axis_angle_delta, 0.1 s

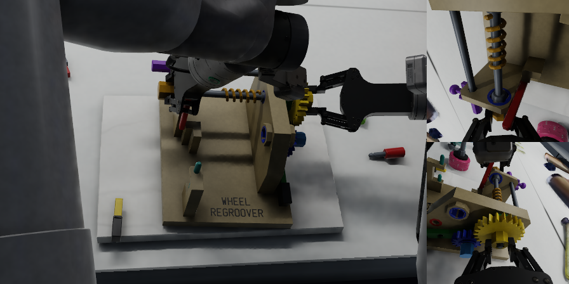R 505 -131 118, 20 93 -30, 89 -5 45, 24. L 511 74 128, 44 17 -88, -90 5 -44, 24. Camera 2 203 750, 55 -23 -81, -12 -97 19

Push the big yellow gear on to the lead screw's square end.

right position: 0.1 0.3 0.1; rotation: 0.21 -0.92 0.32 0.2; gripper: 0.0
left position: 0.0 0.0 0.0; rotation: -0.03 0.99 -0.10 0.1; gripper: 0.0
